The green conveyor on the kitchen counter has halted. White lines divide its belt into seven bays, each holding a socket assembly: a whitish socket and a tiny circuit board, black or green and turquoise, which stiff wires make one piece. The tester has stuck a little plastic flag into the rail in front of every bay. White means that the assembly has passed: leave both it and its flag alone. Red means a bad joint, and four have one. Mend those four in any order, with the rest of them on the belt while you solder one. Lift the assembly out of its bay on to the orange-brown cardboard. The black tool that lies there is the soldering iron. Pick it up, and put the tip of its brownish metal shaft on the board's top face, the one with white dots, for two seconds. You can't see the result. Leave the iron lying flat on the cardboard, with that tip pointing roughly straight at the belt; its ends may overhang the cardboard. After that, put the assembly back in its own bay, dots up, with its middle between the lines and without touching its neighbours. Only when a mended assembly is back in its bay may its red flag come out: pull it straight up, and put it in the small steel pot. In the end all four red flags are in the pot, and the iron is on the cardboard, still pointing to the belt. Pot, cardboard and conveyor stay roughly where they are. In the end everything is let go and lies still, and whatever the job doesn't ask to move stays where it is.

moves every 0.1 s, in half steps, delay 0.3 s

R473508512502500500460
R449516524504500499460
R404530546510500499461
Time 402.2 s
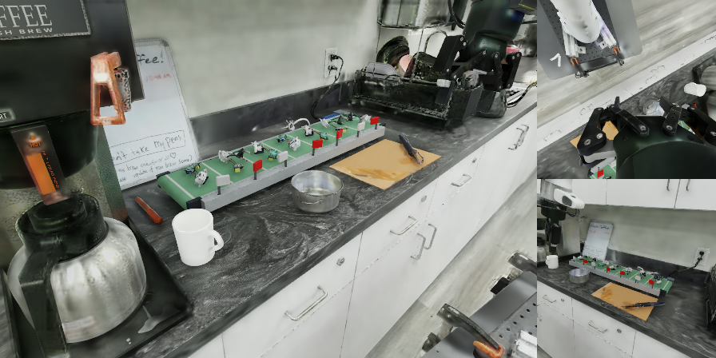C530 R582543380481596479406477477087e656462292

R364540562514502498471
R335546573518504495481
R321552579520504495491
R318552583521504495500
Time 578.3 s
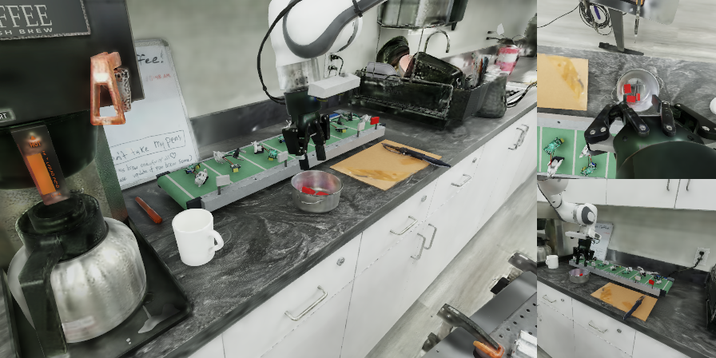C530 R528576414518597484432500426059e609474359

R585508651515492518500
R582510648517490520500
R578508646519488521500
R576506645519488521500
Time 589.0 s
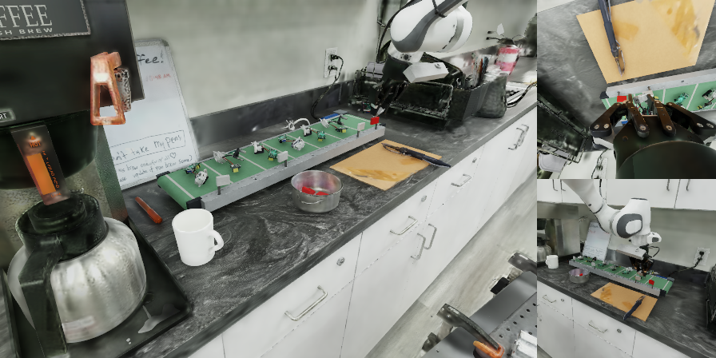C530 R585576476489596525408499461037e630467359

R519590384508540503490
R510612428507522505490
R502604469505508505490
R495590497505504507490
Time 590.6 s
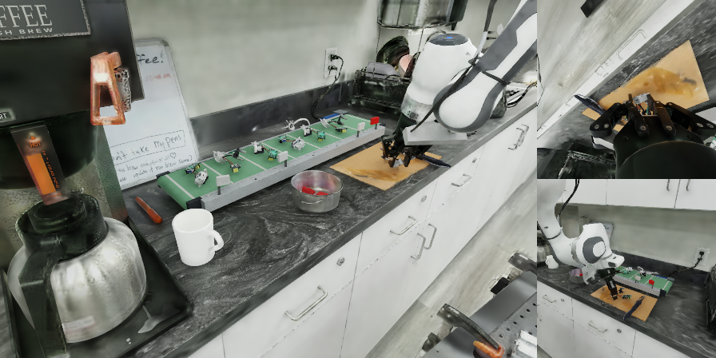C530 R591601445501595530400501499037e628464352

R493504505
hold
hold
hold
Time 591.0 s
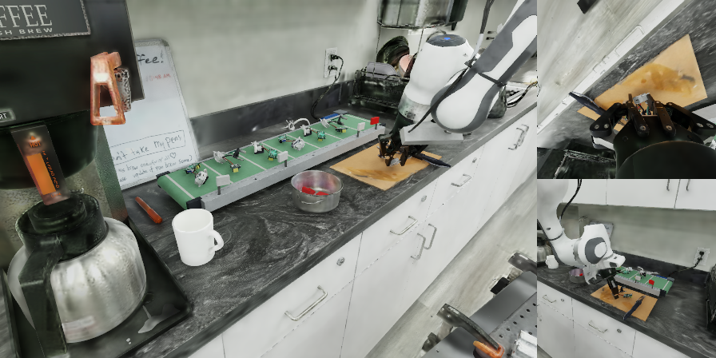C530 R589602447499595531400500498037e628464353

R502496498
R502496498
R502498498
R502498498
R501498496
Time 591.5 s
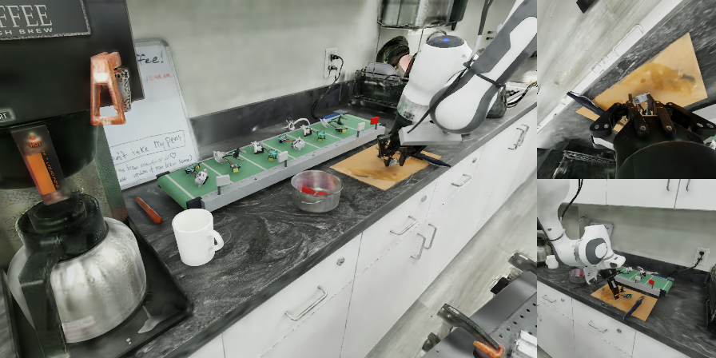C530 R589602448499595531400500498037e627465354

R501498496
R501498496
R501498496
R501498496
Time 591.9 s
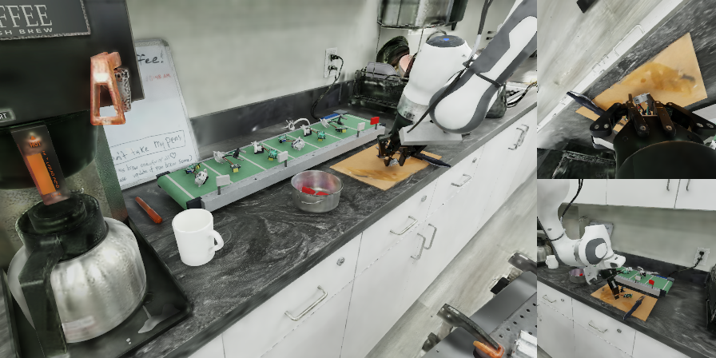C530 R589602448499595530400500497037e627465354

R502498498
R502498498
R504498497
R504498497
R504498497500502500523
R504496497500502500523
R504498497500502500523
R504498497500500500516
R501500496500500500507
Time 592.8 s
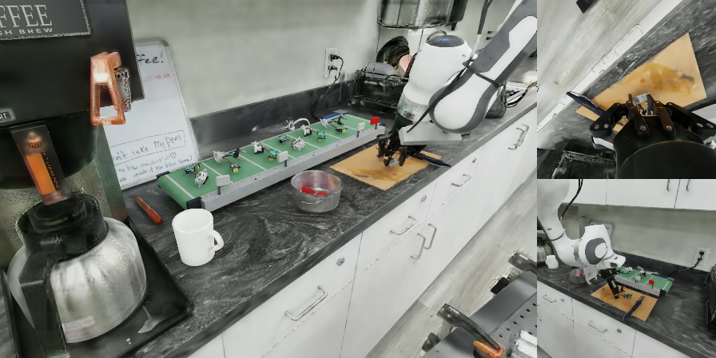C530 R588602448499595530400500497044e627464353

hold
R500478498
R498454500
R512422512498486500487
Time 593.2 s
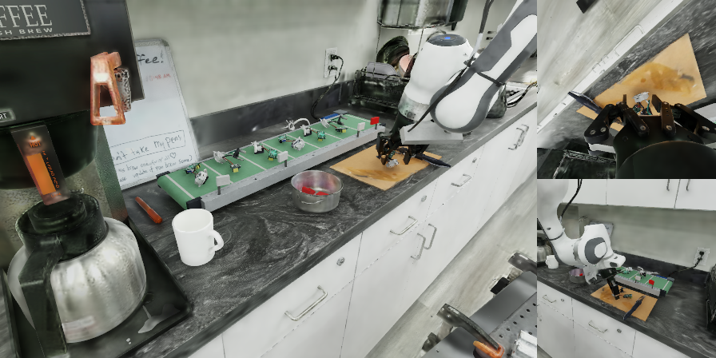C530 R589601447499595530400500498060e628464352

R528400522498472498487
R548418537495456497489
R543446532497462494500
R549474543495454495500
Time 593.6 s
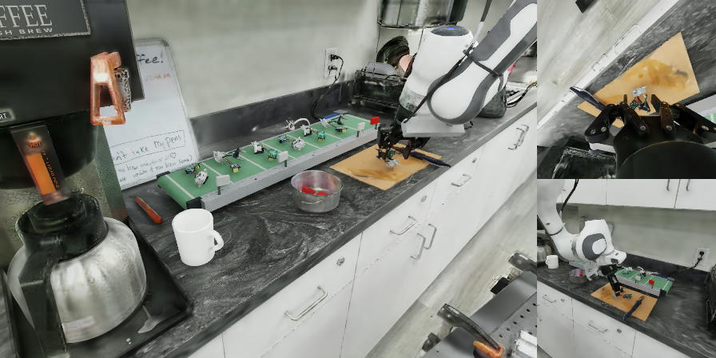C530 R589593449496595530400498493047e629462348

R548496554491444495500
R552504567489434496500
R556512581492434497500
R553522589492436497500
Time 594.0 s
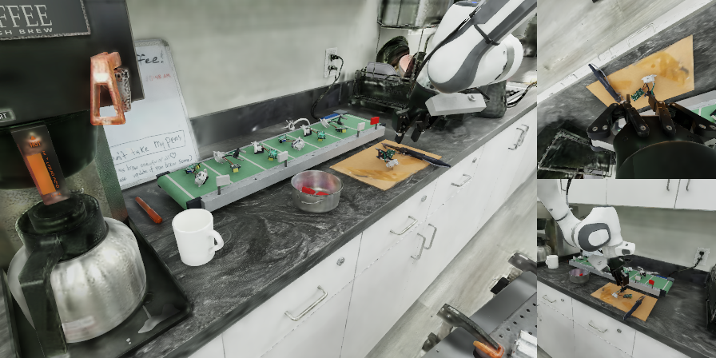C530 R598586453492596527404500471046e632460344

R540530581494450499500
R527532571494464499500
R508528551496478501500
R495520537496488503500
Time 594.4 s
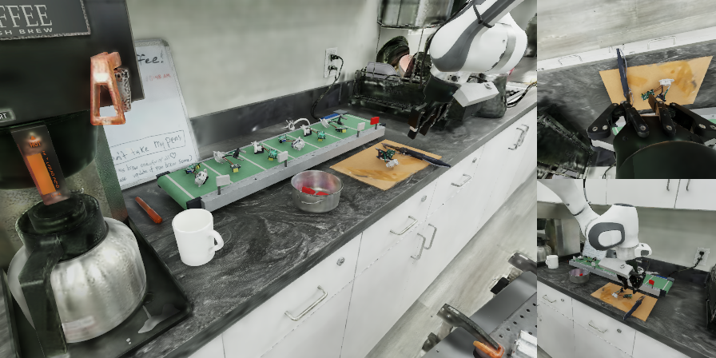C530 R609586462487597520419501441046e635462350

R490514526498494502500
R491510522
R493508519
R495508519
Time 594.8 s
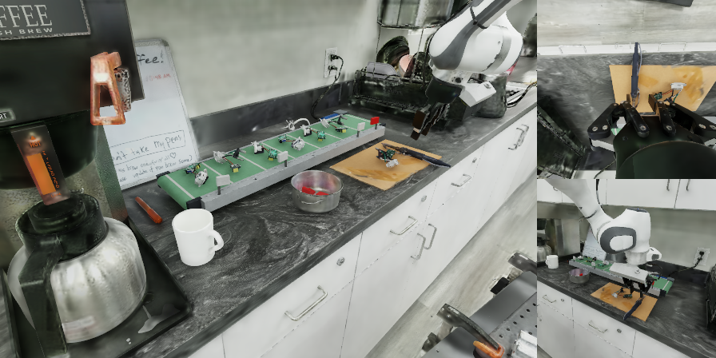C530 R610588465486597518423501436046e637464355

R496508517
R498508512
R499506508
R501502504
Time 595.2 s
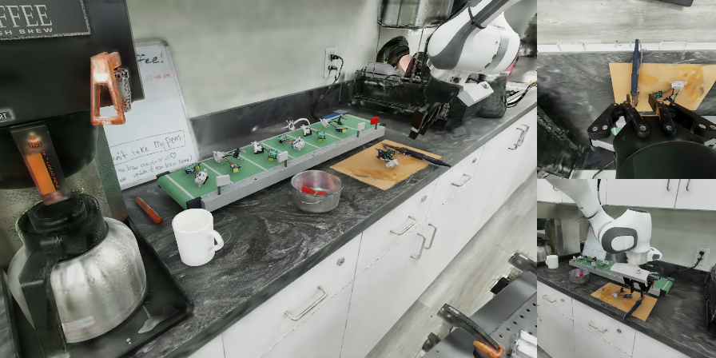C530 R610588467485597518424500435046e637465356

hold
R502496498
R501496496
R501498496
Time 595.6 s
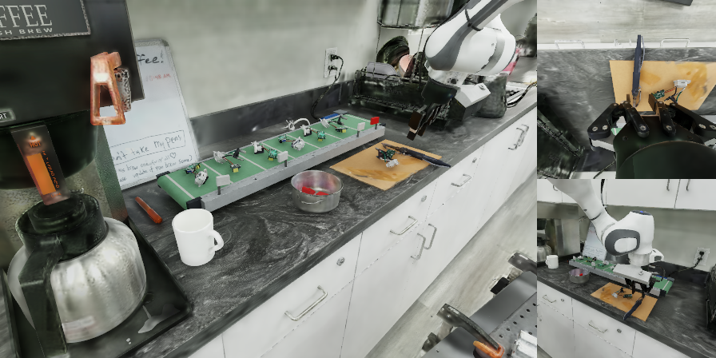C530 R609589468485597517424500435046e637466358

R501498496
R501498496
R501498496
R501498496
R501498496
R501498496
R501498496
R501498496
R501498496
R501498496
R501498496
R501500496
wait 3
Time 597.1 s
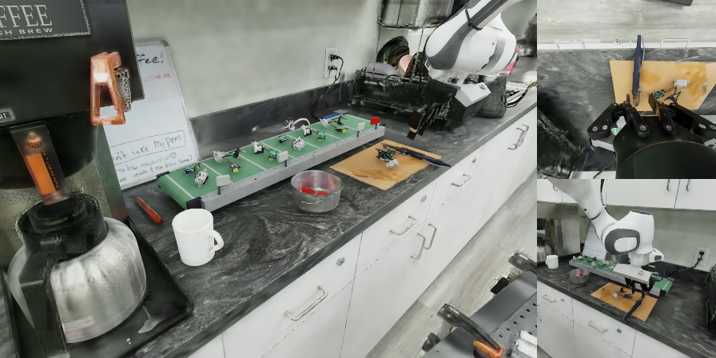C530 R610589468485597517424500435046e637466358

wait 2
R511514490
R521530479
R523556478
R522578485
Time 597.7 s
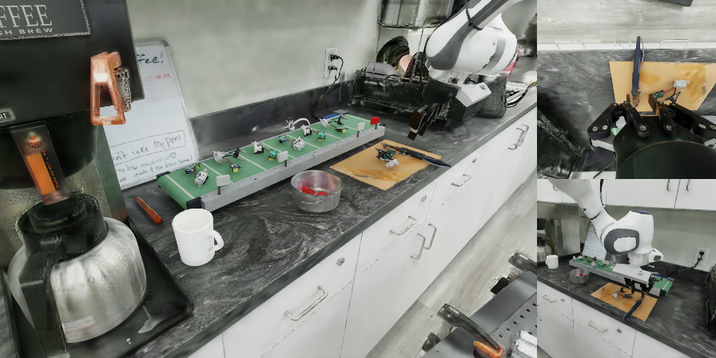C530 R610589467485597517424500435046e637466357

R514578496
R505574507
R500554514
R499534518
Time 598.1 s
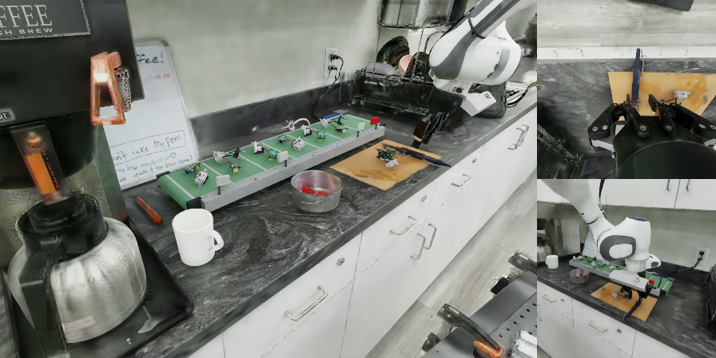C530 R613598462486598516424500435046e638467359

R499518518
R499510518
R499508518
R498508516
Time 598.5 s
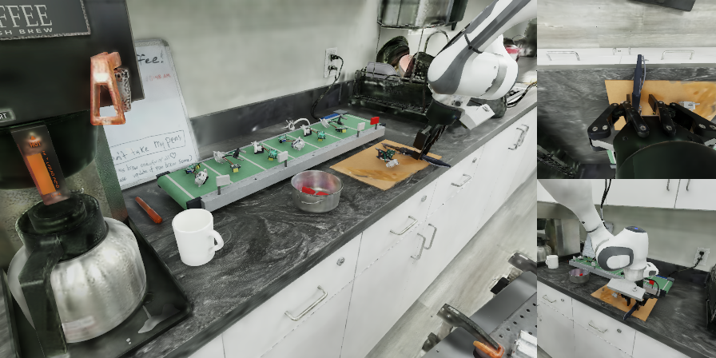C530 R613603462486598516424499435046e638468362

R498508512500500502460
R497506510500500502460
R497504508500500500460
R497500505500500500468
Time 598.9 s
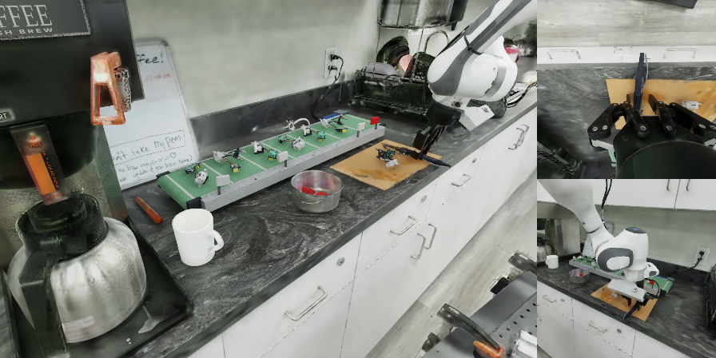C530 R613603463485597517424500435038e638469363

R498500502500500500477
R498498498500500500480
R498498498500500500480
R498498498500500500480
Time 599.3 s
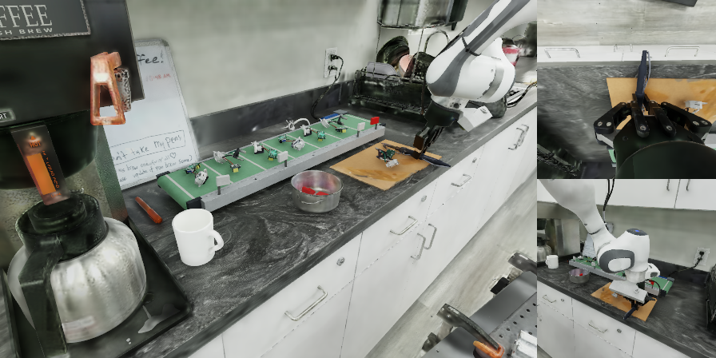C530 R613604464485597517424500436020e638469364

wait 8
R502472500
R502444498
R496392484484504488490
R491348465468508474490
R482334444454512460490
R475336429448516451490
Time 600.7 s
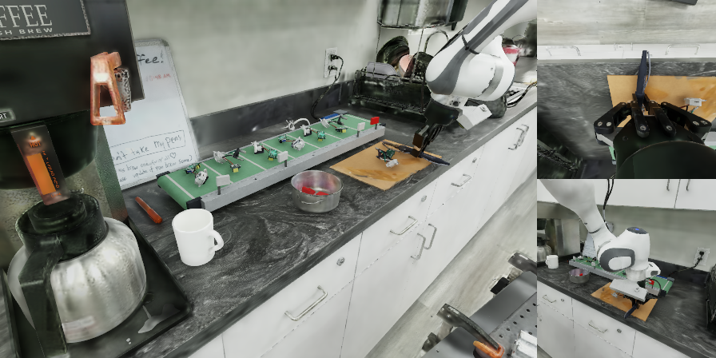C530 R612598464486598514424498435020e637467360

R473372423444518448490
R473408427440518446490
R481466450446518449490
R486512474451516455490
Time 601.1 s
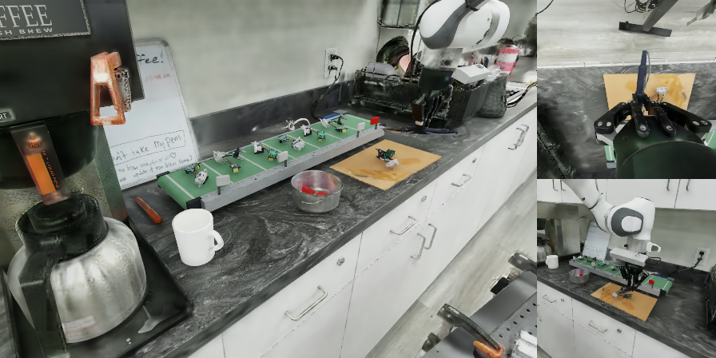C530 R606576454503600491421497438020e633465355

R500548500469514466490
R510564515480510477490
R521546519491508483490
R524518515496506486490
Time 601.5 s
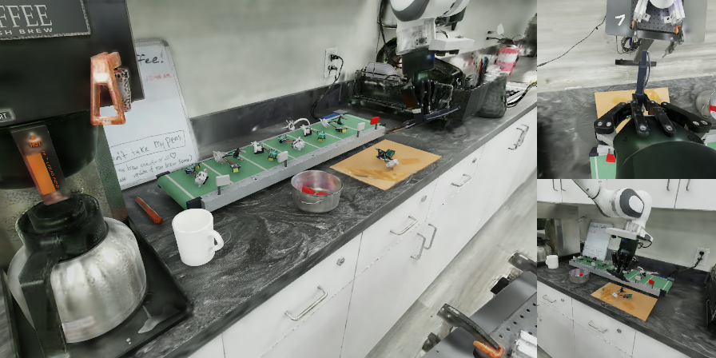C530 R600571445520592466418497443020e628469361

R524496511500506488490
R523486507500504488490
R523486505500504488490
R523488503500504488490
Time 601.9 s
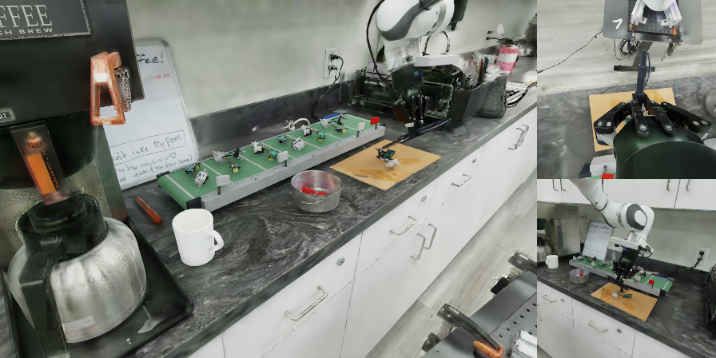C530 R599579447521590462417496445020e626474368

R519494503501504490490
R510498503501502494490
R504502501
hold
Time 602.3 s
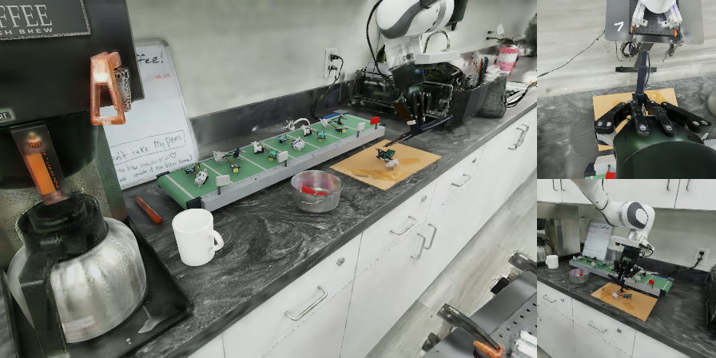C530 R602577447525589462416500446020e626474368

hold
hold
hold
hold
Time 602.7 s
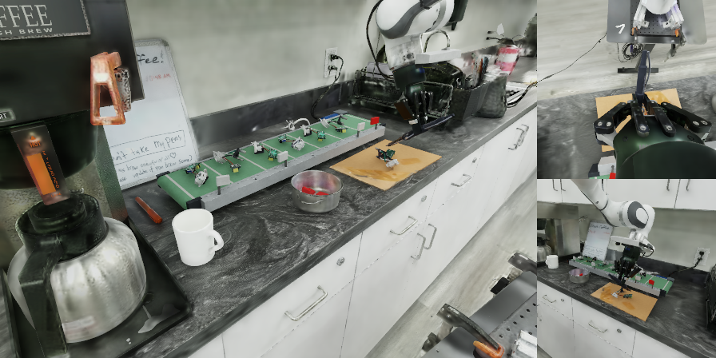C530 R602577447525589462416501446020e626474369

hold
hold
hold
hold
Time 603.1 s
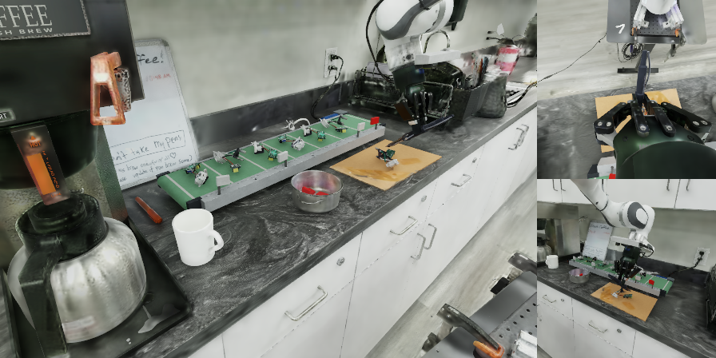C530 R602577447525589462416501446020e626474369

hold
R504502497
R503504493
R505506491498500500490
R504510487
R506510485496500499490
R506512483
R505510481
R505510481496500499490
R507510479
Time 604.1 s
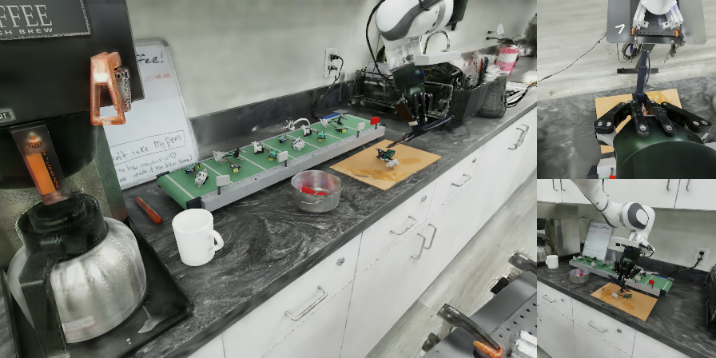C530 R603578446526588461416500446020e626475369

R507510479
R507510479496500499490
R507510479
R507510477
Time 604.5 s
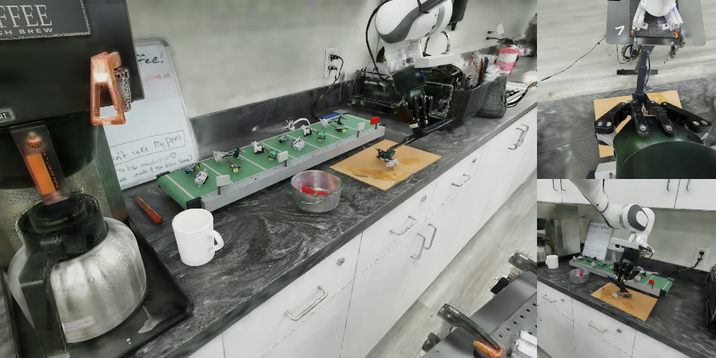C530 R603579445526588459416500446020e626475370

R509510476
R509510476496500499490
R509510476
R500500500500500500490
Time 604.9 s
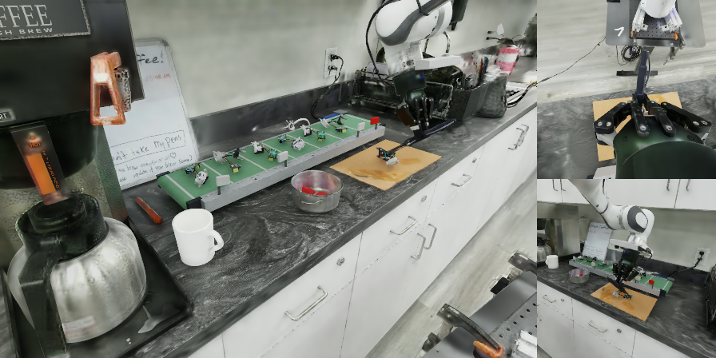C530 R603580444526587458416500446020e626475370

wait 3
R500502498
R502502498
R501502496
R501502496
R501504496
R501504496
R501504496
R501504494
R503504493
R503506493
R503506493498500500490
R503506493
R503506493
R503506492
R503506493
R501506494
R501504496
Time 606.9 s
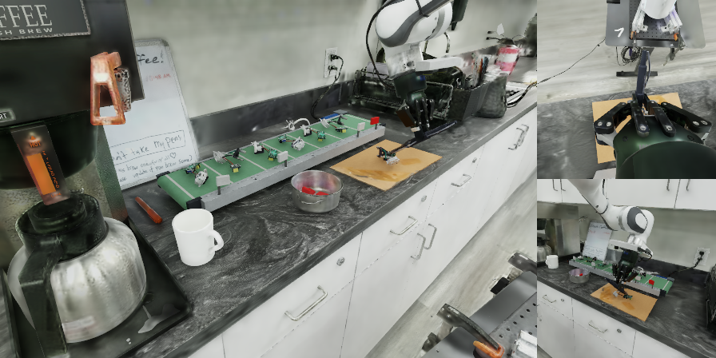C530 R604581443527587458416500446020e626475370

hold
hold
hold
hold
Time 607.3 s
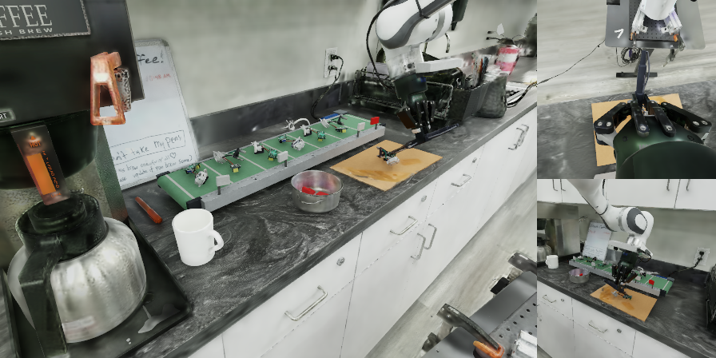C530 R604581443527586457416499446020e626475370

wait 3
R498490502
R498480502504500501490
R497474510
R494470517507500503490
R494472517
R496478513
R496482511
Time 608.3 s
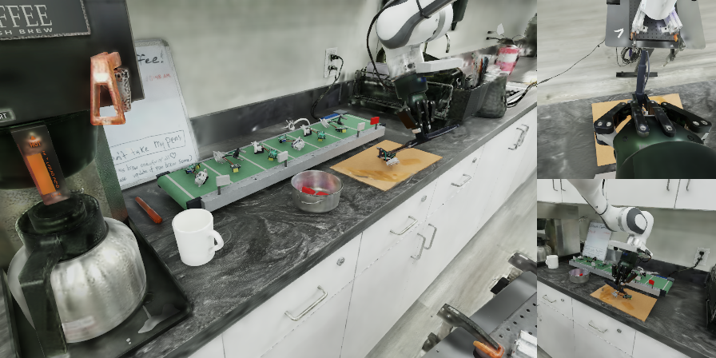C530 R604581443526587458416500446020e626474369

R495484509
R495486507
R495486507
R495486507
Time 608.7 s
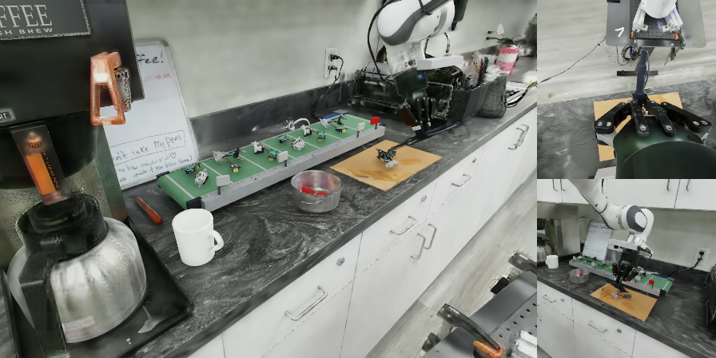C530 R604580444526587459416500446020e627474368

R497488505
R498492500
R499496496
R499500494
R499500494
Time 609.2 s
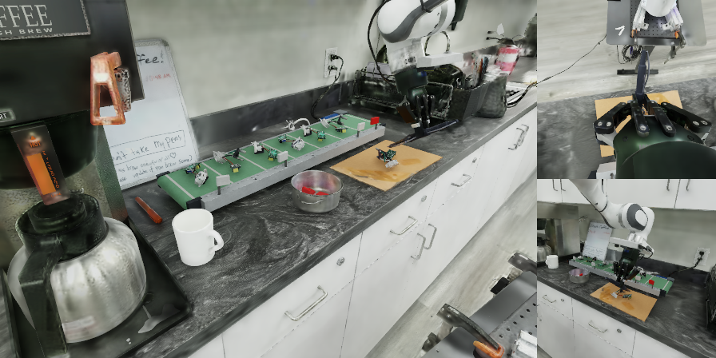C530 R604578445526588461416501446020e627474368

R501500496
hold
hold
hold
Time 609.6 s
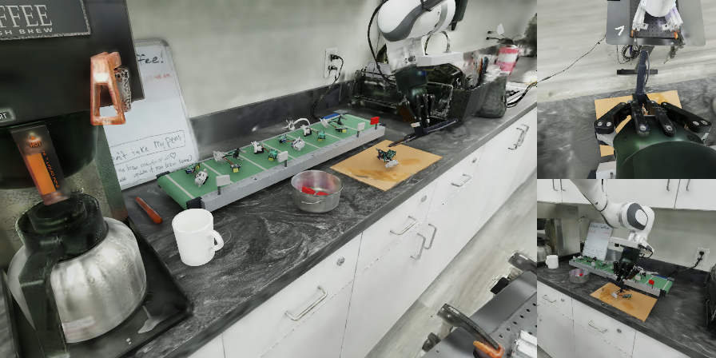C530 R603578445525588460416500446020e627474368

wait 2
R501504496
R505506491
R504508489498500498490
R506510485
R506512483
R506514483498500498490
R506514483
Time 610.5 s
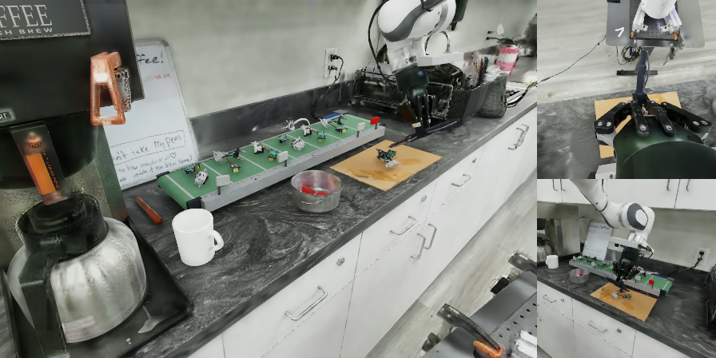C530 R604578444526587459416500446020e627474368

R506514483498500498490
R506514483
R506512483498500498490
R506512483
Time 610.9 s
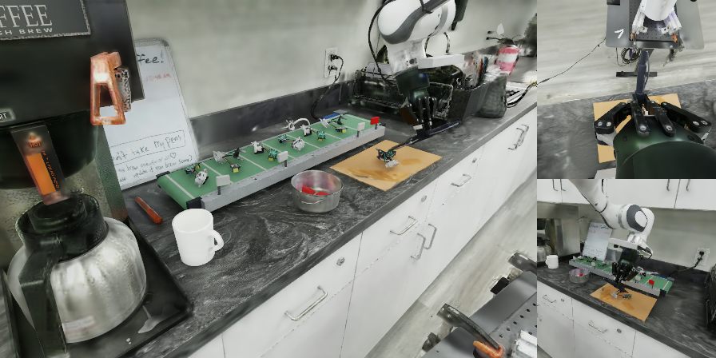C530 R604579442526587458416499446020e627474368

R506512485498500498490
R506512483
R506512483498500498490
R506514483
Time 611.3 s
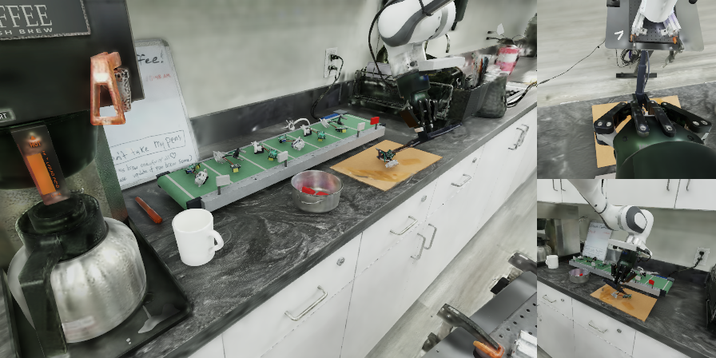C530 R605580441527586456416499446020e627474368

R500500500
R500500500
hold
hold
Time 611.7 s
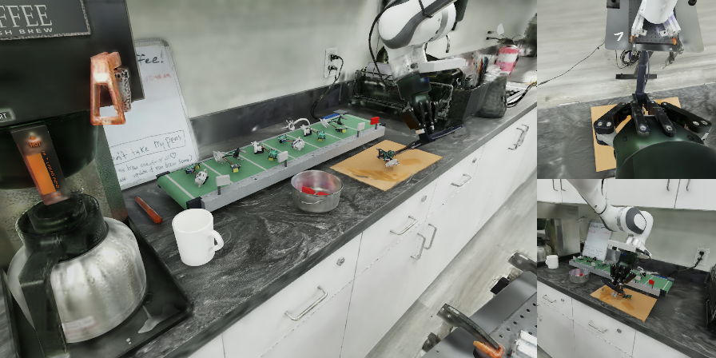C530 R605581440527585456416499446020e627474368

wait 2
R500502500
R500504498
R502504498
R502504498
R502504498
R501506496
R501506496
R501506496
R501506496
R501506496
R501506496
R501506496
R502504498
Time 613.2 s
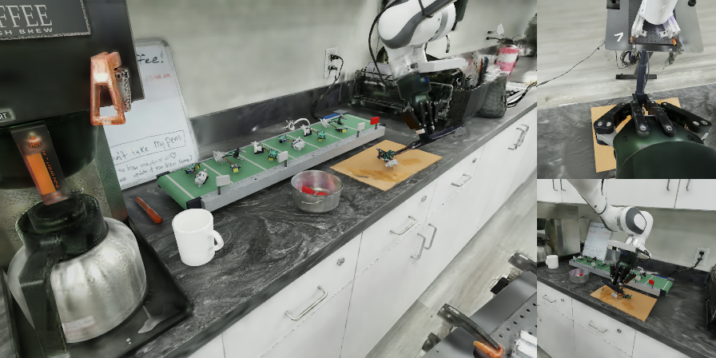C530 R605581440527585455416499446020e627474368

hold
R500502500
R500502502500500500490
R500502502
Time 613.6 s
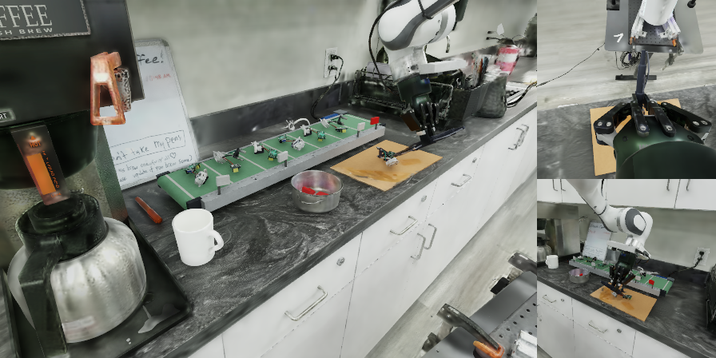C530 R606582439527585455416499446020e627474368

R500502500
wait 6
R500478500
R500454500
R508434513513496508490
R518416524527494516490
R528444551541490528490
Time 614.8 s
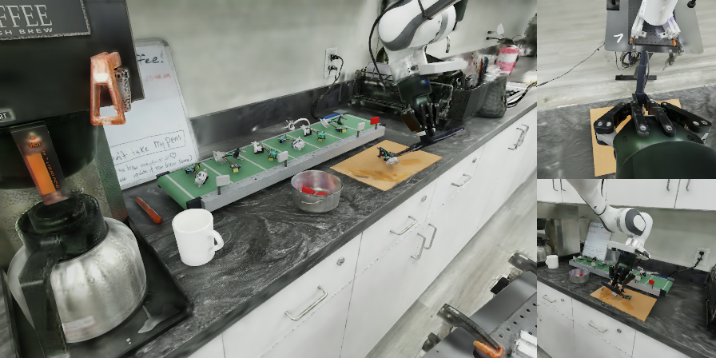C530 R606581439527585455416499446020e627473367

R538484563550488537490
R543530573554486541490
R544562578554486541490
R536596569550486539490
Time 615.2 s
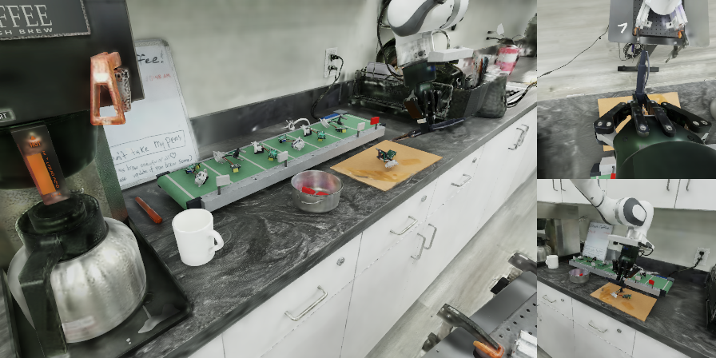C530 R608575450517596476419500442020e630468361

R527616563546486536490
R516612538532490526490
R505602520518492516490
R494576511509494509490
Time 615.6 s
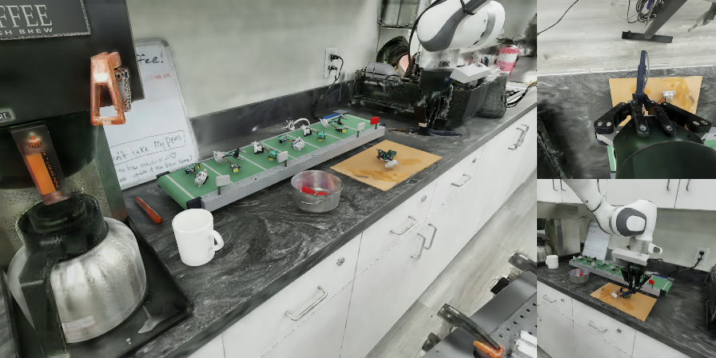C530 R613587461500600500422500438020e634466358

R488552512505496505490
R488526512
R488508512
R489498510
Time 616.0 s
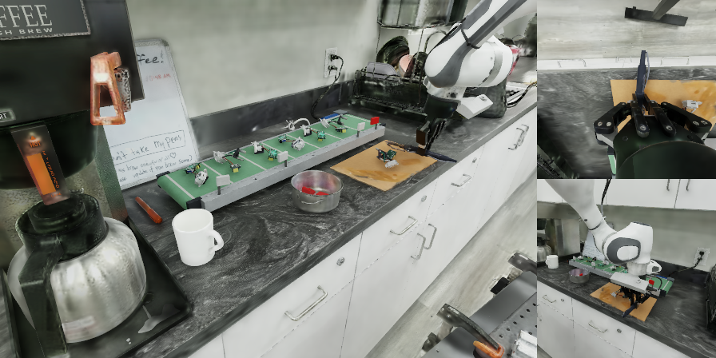C530 R615602462494600508423501437020e636469362

R489498510
R489498510
R489498508
R491498507
